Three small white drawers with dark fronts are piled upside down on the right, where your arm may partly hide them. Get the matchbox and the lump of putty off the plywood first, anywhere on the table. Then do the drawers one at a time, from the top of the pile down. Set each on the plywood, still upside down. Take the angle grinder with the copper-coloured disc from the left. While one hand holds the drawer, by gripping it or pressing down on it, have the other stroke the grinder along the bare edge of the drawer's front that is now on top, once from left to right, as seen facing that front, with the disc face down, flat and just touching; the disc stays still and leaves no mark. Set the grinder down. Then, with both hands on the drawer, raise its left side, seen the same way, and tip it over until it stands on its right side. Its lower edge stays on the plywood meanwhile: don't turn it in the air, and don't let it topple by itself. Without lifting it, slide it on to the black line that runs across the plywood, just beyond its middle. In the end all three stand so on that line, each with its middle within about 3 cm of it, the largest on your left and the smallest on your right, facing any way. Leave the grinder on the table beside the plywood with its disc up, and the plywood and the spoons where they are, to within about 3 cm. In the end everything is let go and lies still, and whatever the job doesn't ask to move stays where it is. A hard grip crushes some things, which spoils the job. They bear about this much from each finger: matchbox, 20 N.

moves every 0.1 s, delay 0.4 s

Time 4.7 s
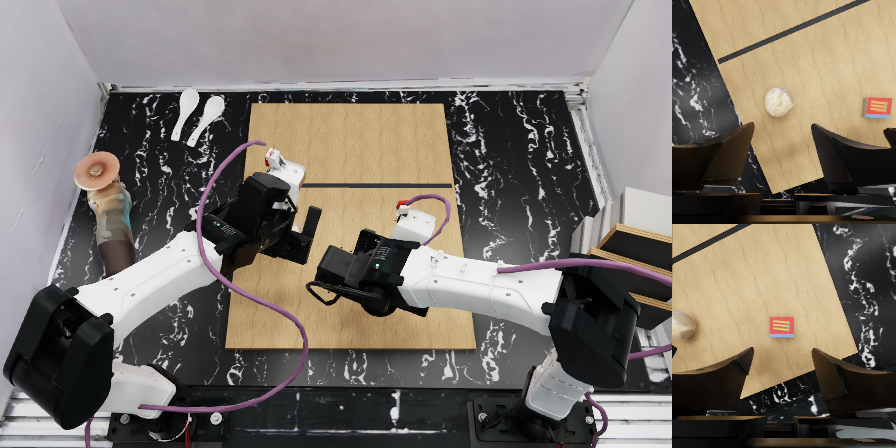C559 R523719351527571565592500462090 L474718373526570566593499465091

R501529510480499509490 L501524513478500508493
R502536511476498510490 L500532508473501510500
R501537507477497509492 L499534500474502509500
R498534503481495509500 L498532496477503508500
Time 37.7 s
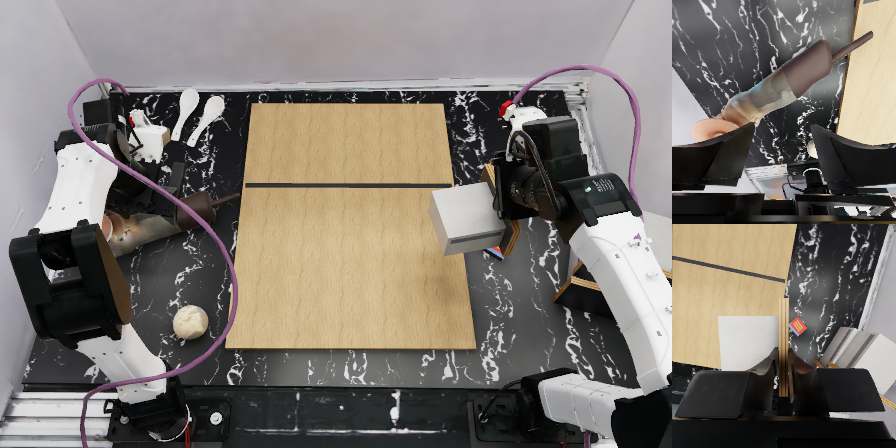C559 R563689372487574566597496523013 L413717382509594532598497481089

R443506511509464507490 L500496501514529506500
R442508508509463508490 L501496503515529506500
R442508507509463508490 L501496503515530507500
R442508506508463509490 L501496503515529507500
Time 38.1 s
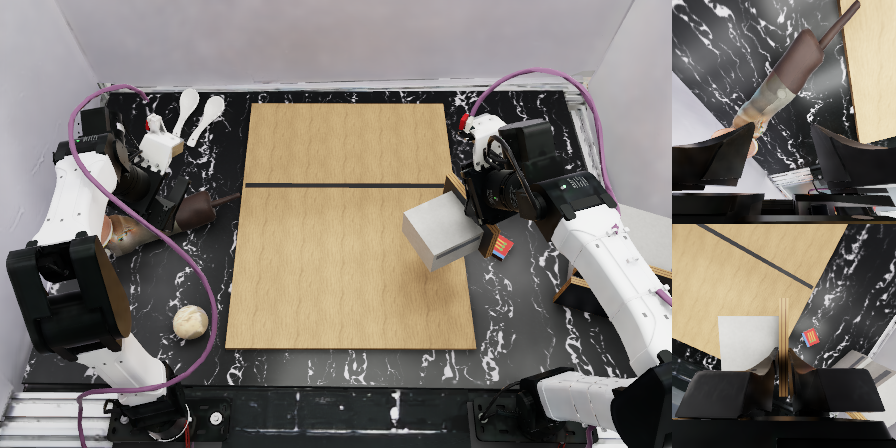C559 R552695373469575558587497549013 L413717381514592536590504456089

R442508505508463509490 L501496503516529507500
R442508503507463510490 L502496503516529507500
R443507502507464510490 L502496503516528507500
R453498503508471511490 L503495504513522505500
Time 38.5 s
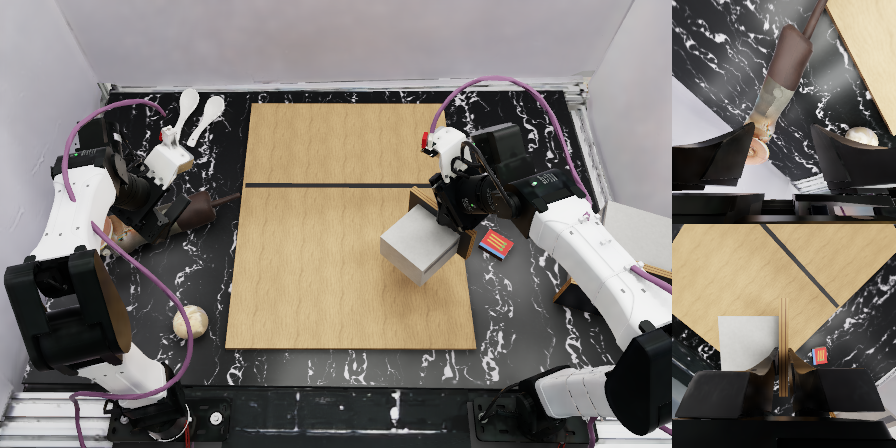C559 R541702372454576546569498572013 L413717380518590540575514435089

R455493504508473512490 L503495504512520504500
R457488505508475513490 L503496504512518504500
R456487506508476513490 L503497502511517503500
R459487504507479513490 L504497501510514502500
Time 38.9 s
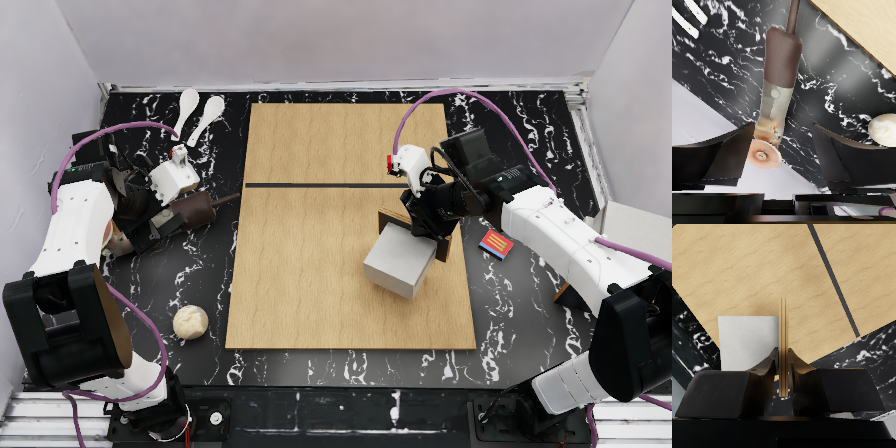C559 R530711371444578529546500589013 L413717380522587544555526421089

R463487502506481512490 L504496503509510501500
R467486502505483511490 L504497502507507499500
R469486503504485511490 L504497502505504498500
R471488501503486511490 L504497501505503498500
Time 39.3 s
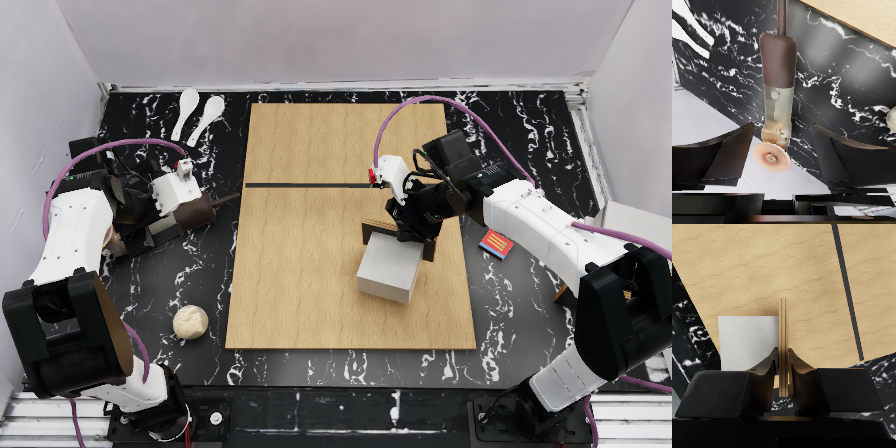C559 R524715371440578519530500595013 L413717380524586546541534415089

R473490498502487510490 L504498501504502498500
R473490496501486510490 L503498501504502498500
R473489496501487510490 L502498501503501498500
R475487497501489511490
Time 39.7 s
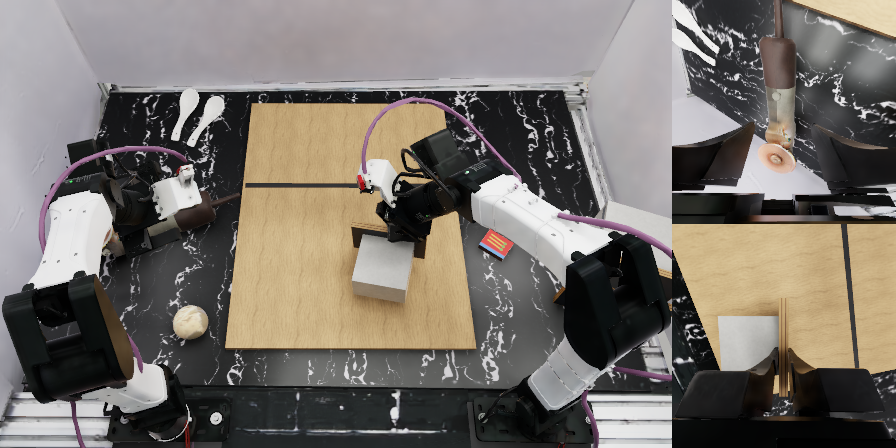C559 R520717372438577514521499598013 L413717380525585547535537414089

R478485497501491511490
R479484497501492511490
R479484497501492511490
R479484497501493511490
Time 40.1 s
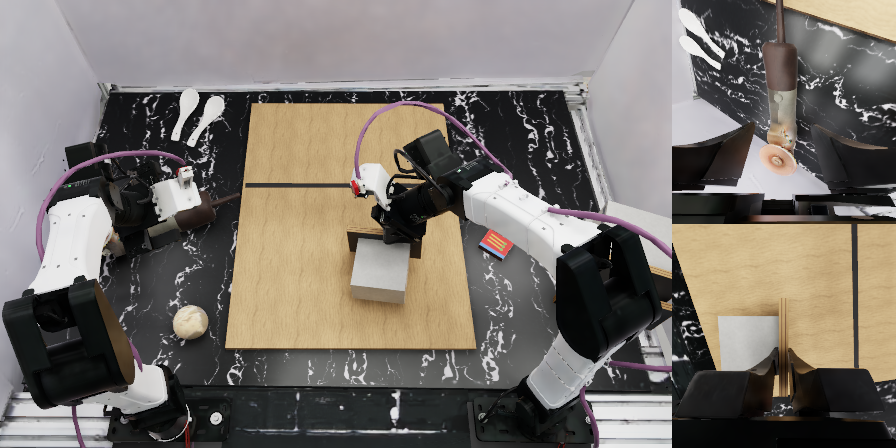C559 R518719371438578510515499599013 L414716380527582550535540415089

R479484497501493511490
R481485497501493511490
R484486498501494509490
R488490499500496507490
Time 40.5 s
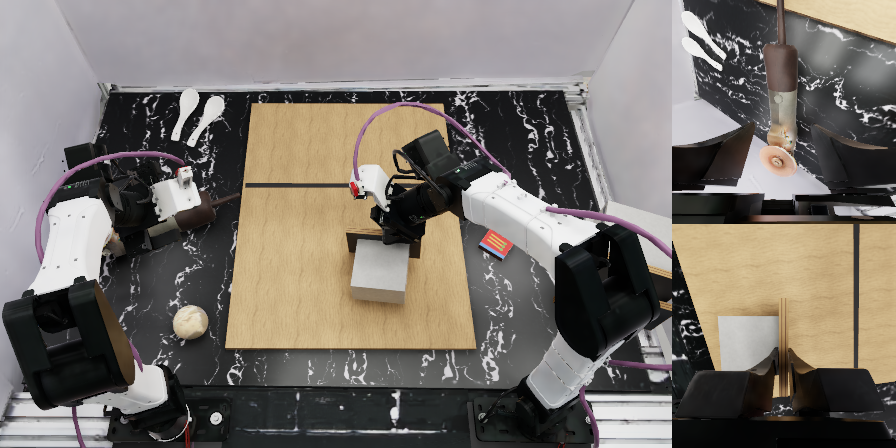C559 R518719371438578510513498599013 L414716381528582550535540415089

R492493499500497505490
R495497499500499503490
R498500499
hold
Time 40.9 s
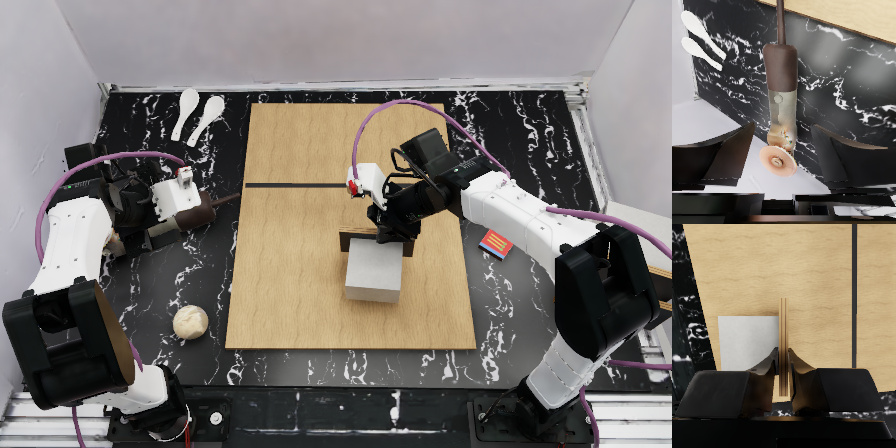C559 R515716371433574507509499600013 L414716381528582550535540415089

R502502499
R502502499
R502502499
R502502499
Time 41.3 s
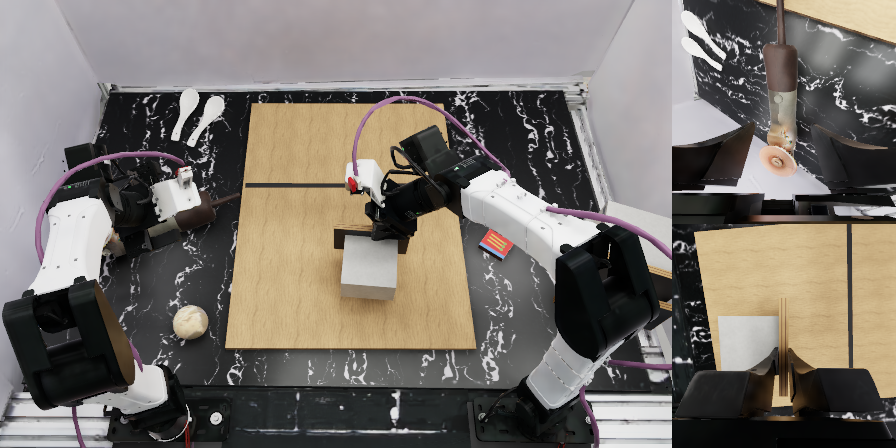C559 R513715371430571506507498600013 L414716381528582550535540415089

R502502499
R502502499
R502502499
R502502499
R502509499499500500490 L496514505503498505500
R502515500 L492527510506497509500
R502518500 L490531512507496511500
R501520501500500502490 L488525519509495512500
R500520503 L488516526511495511500
R500518503 L488515526510495510500
R499515504 L489516522507495508500
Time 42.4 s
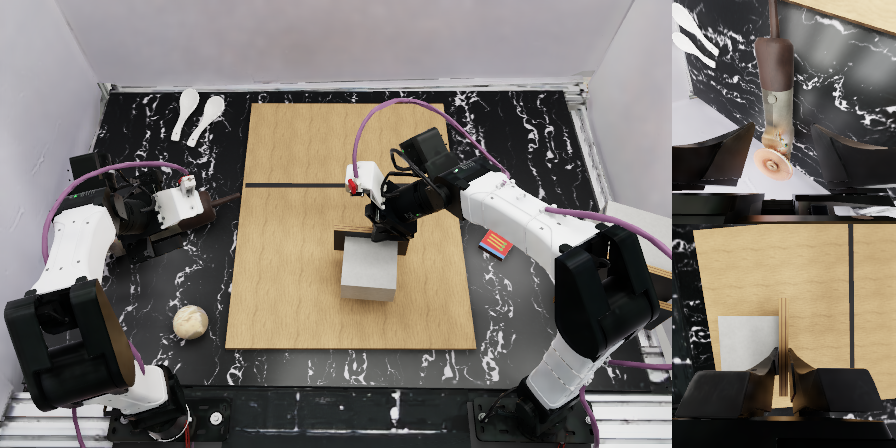C559 R513716371430571506507498600013 L414721380526582550535541416089

R498510504 L491512518505496506500
R499507503 L493509517504497505500
R499505501 L494507515503497504500
R500505500 L496510514501497503500
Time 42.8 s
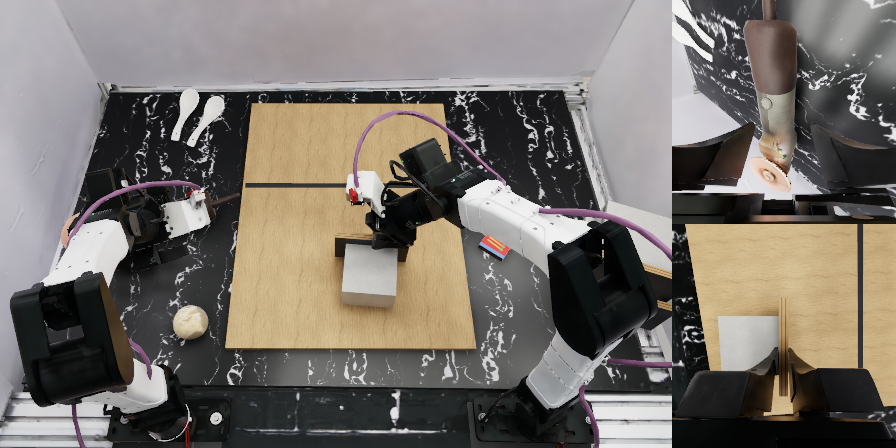C559 R513721370430571506507498600013 L411729382516581556532550420089

R500505500 L496511512500497503500
R501505500 L497512511500497503500
R501505500 L496510512500497503500
R501505499 L497507511500497502500
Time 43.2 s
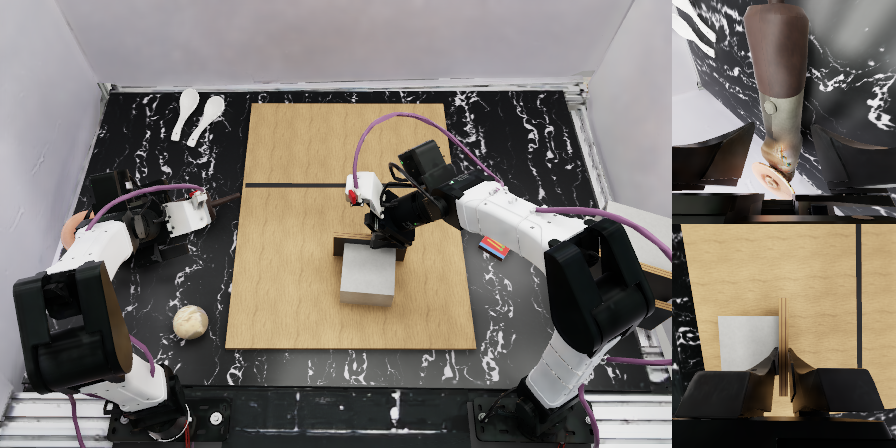C559 R513722371429570507507497600013 L409731386511580559531554422089

R501505499 L498506509
R502505500 L499503508
R502505500 L499500508
R502505500 L499500508
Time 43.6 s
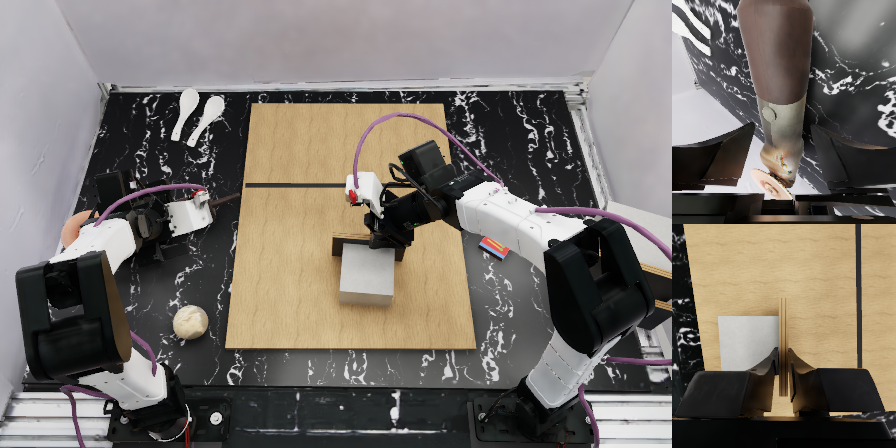C559 R512722371428569506506497600013 L408734387509580559531554422089

R502504499 L499501508
R502504499 L499500508
R502504499 L499500506
R502504499 L499500504
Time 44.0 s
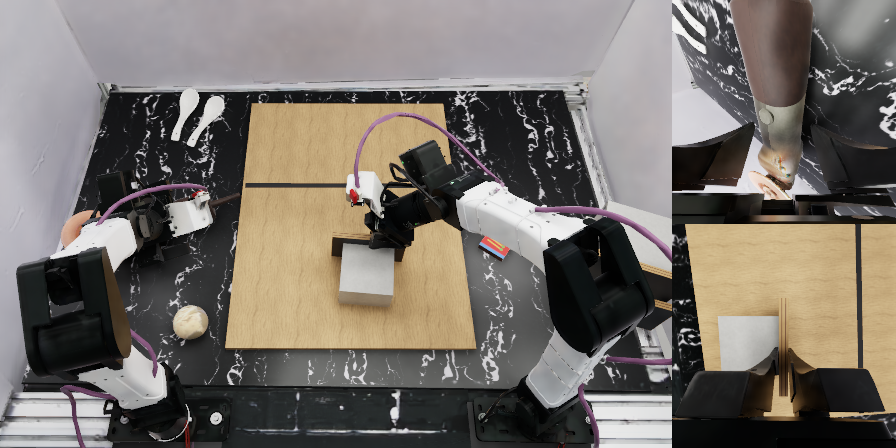C559 R512722371428569506506498600013 L408735387508581558532553422089

R502504499 L499500502
R502504499
R502503499
R502503499
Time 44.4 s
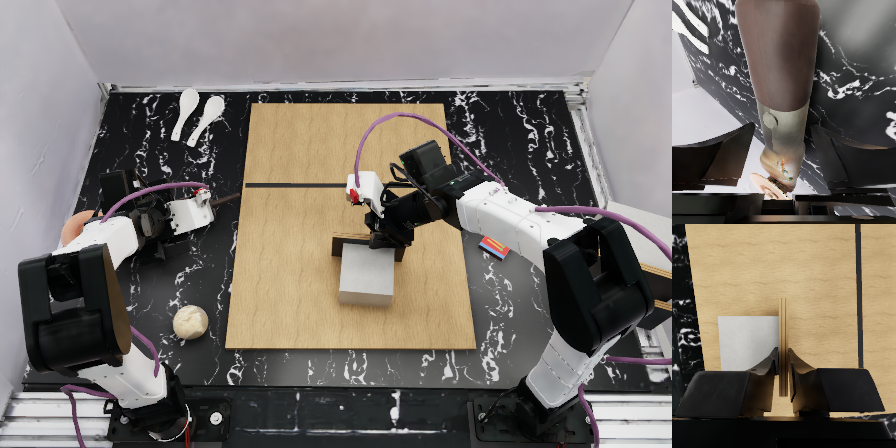C559 R512722371428569506507498600013 L408735389507580559532554422089

R502503499
R502503500
R505498499499500499540 L500500500500500500460
R508492499499500499540 L500500500500500500460
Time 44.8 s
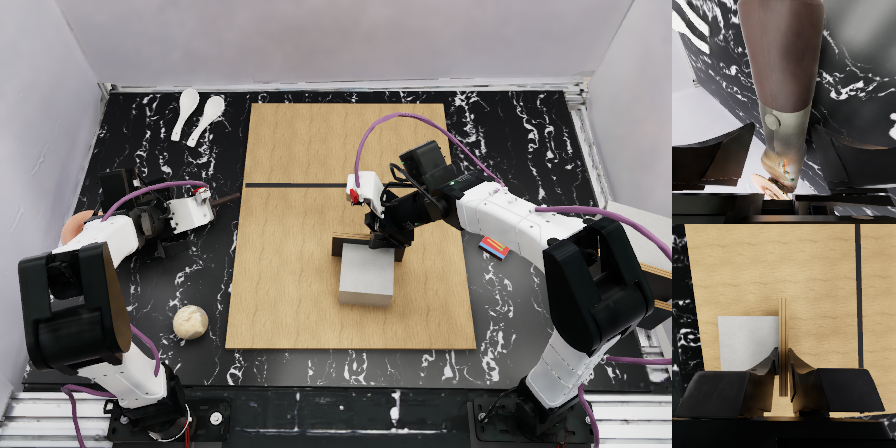C559 R512722371428569506507498600013 L407735389507580559532555423089

R513489499501499505537 L500499500500500500460
R518488497501498510505 L500497502502501501460
R522486496502498515500 L500497502502501501460
R524484496504498517500 L500497502502501501460
R522484497505498517500 L500497502
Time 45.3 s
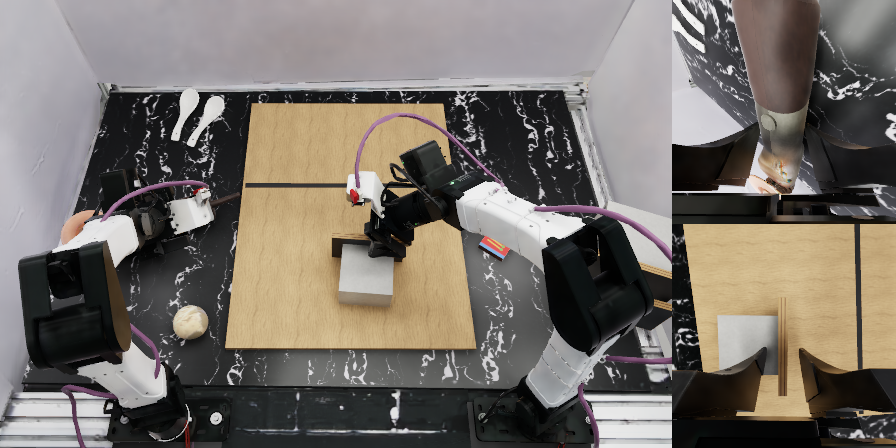C559 R512723371427568506506498600051 L408736389507581558533553422071

R521484498506497517500 L500497502
R520484500506497516500 L500497502
R521483500506498516500 L500497502
R517485502508498516500 L500497502
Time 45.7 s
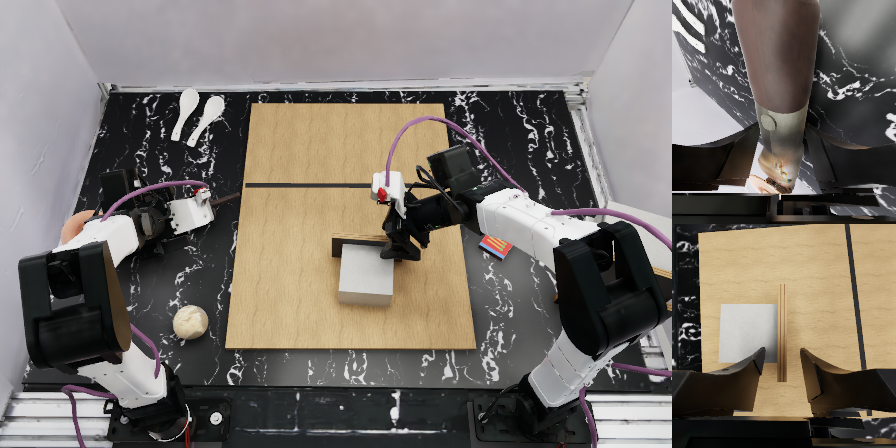C559 R519722371419558506507499600054 L408736389507581558533553422071

R509481504510496518500 L500497502
R504479507513495519500 L500497502
R503480509513495520500 L500498502
R502488507511496520500 L501483501500497498490
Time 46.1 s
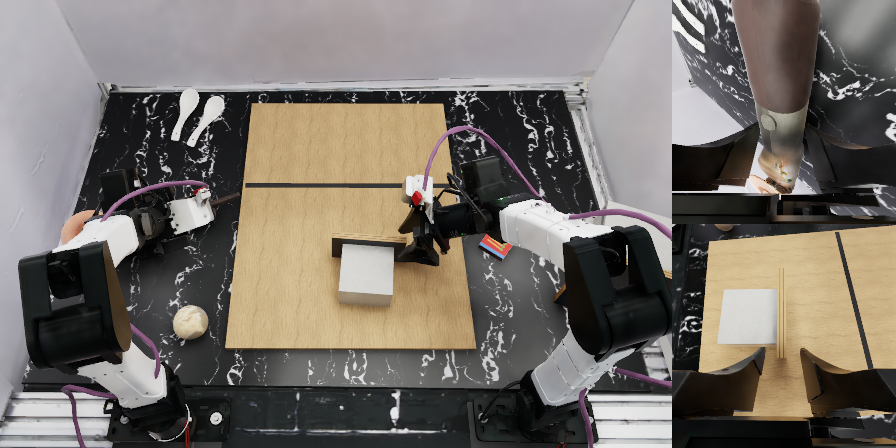C559 R527724370412547507508500600054 L408736389507581558533553422071

R500495505509496520500 L503468501498494494490
R498497503508496520500 L505453501497491491490
R497490506508496516500 L504453502498491491490
R494490507506497513500 L504441509501487489490
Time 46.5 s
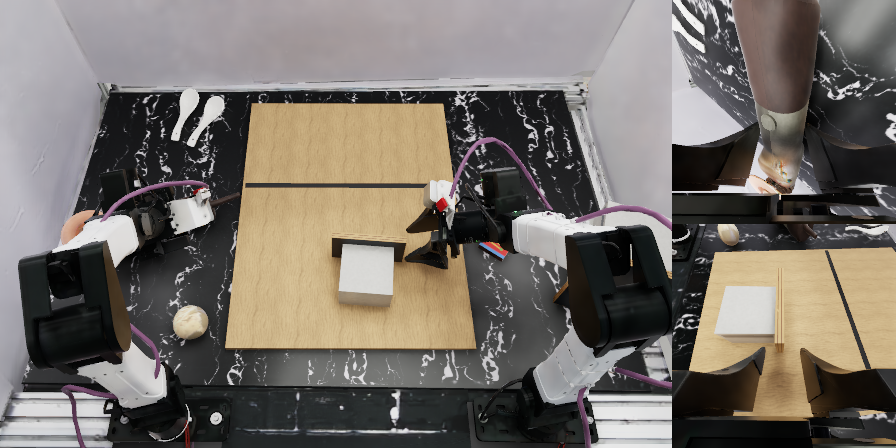C559 R530724371407535510508495600054 L408736389507581558533553422071

R490492507505498510500 L503428517505484488490
R491493505503498508500 L501429523509486491490
R489500501499498505500 L502431529511485490490
R487500501498497504500 L504439528510483489490
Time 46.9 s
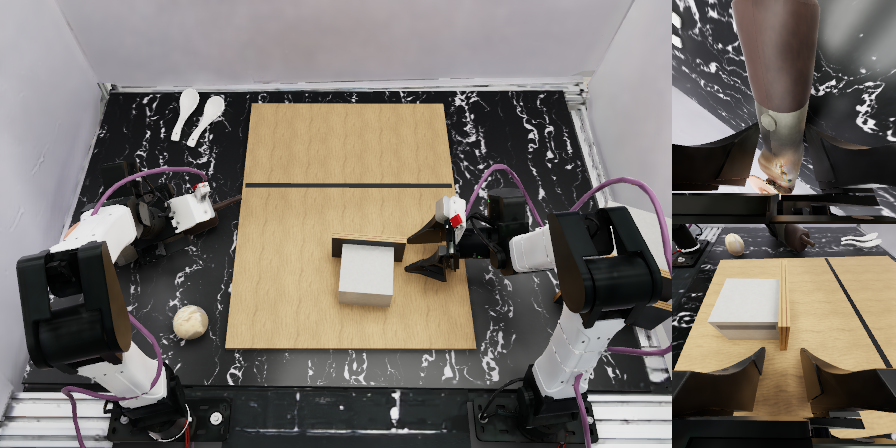C559 R531732369403521510509496600054 L410736384510587548540541418071

R487497500499497503500 L507447523507481485490
R491496500498498502500 L509453522505479483490
R494494501 L510461521503479482490
R495494502 L511464520502478481490
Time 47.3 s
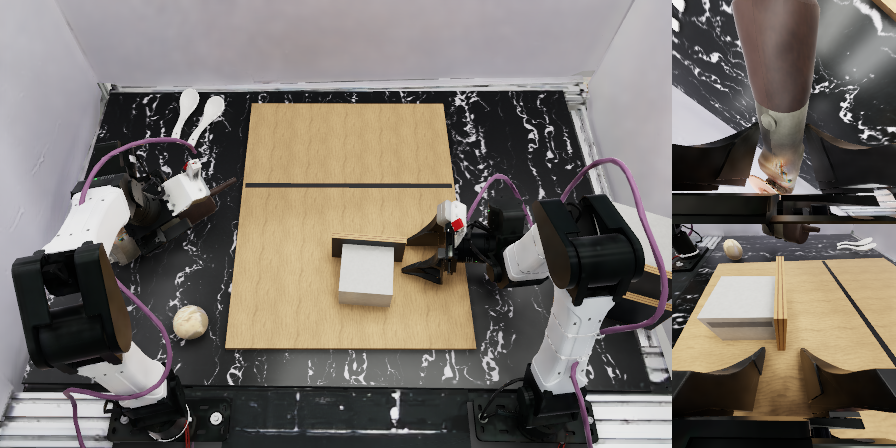C559 R530735370402514511511497599054 L411728383513590542555529422071

R496494502 L512466520502478481490
R496494503 L513466519503477481490
R497494504 L514466519503477480490
R498494505 L514466518502477479490
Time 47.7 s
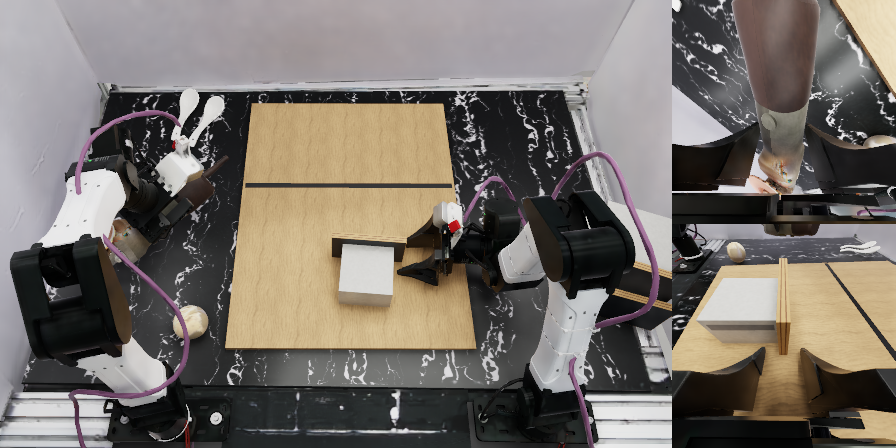C559 R528736370401513509509497600054 L414724384516590539572516433071

R499494505 L515466518502477478490
R499494505 L516467517501478477490
R500495504 L517467516501477476490
R500495503 L517467515500477475490
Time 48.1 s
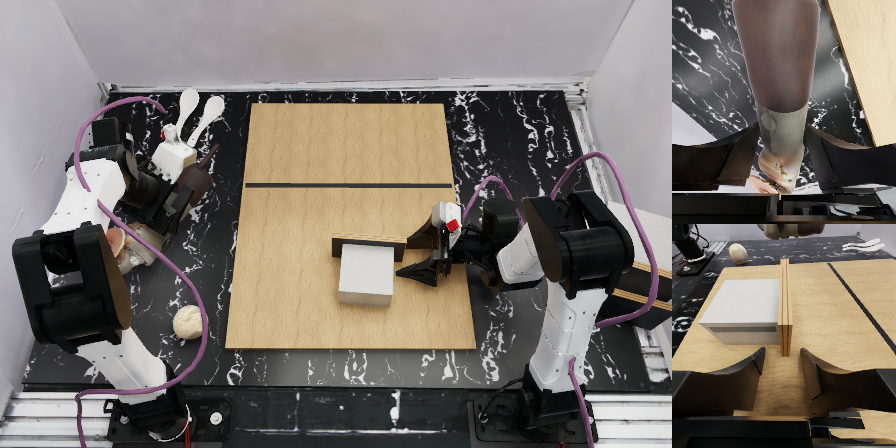C559 R527736369401513508508500600054 L416725385521591536586501448071

R500496502 L516467514500476475490
R500496502 L516466514499476474490
R500497501 L517466514499476473490
L519465515499476472490
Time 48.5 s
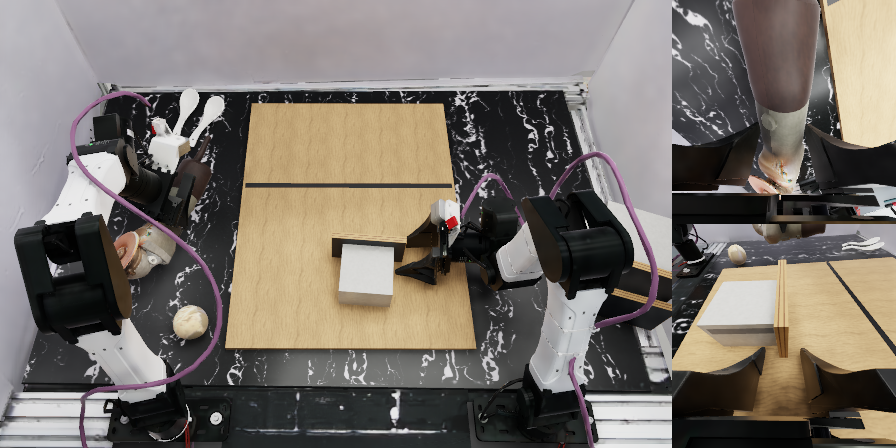C559 R527735370401513508509501600054 L420726386526590535593486466071

L521465514500476471490
L522464515500476470490
L520464515502482475490
L521467512502483474490
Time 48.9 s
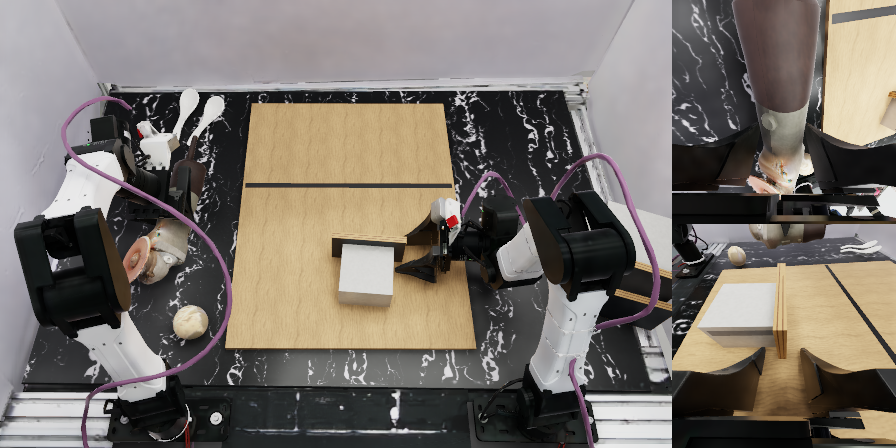C559 R527734370401513509509499600054 L422727386531589534595472488071

L522470510500484473490
L521471508500485473490
L523472506499484472490
L524472506499483471490
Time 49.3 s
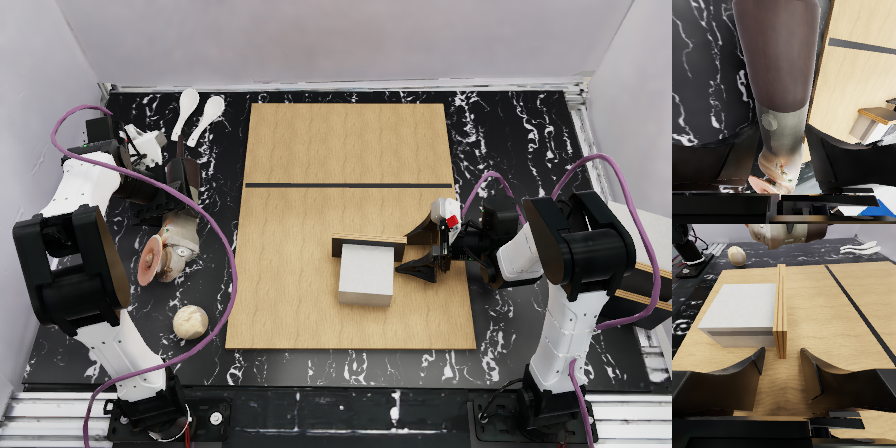C559 R527734370401513509509499600054 L424726388534586537592461508071

L524471506500485472490
L521467506502489475490
L519464508504493478490
L517463509506496480490
